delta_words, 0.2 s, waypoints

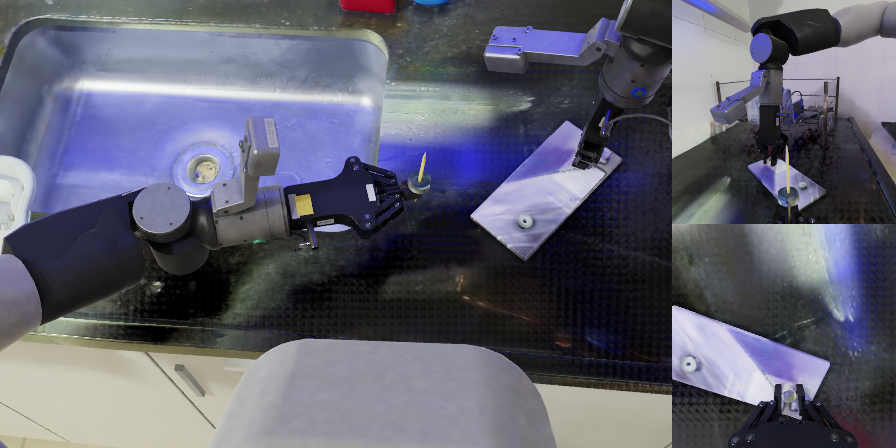R 230 836 499, -6 100 3, 43 0 90, 15. L 27 778 427, 98 9 18, 18 0 -98, 2. Camera 858, -6 89 45, 100 7 0

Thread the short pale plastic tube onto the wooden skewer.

R left 2 up 5 near 1 ccw 1 close 15 L right 0 close 2
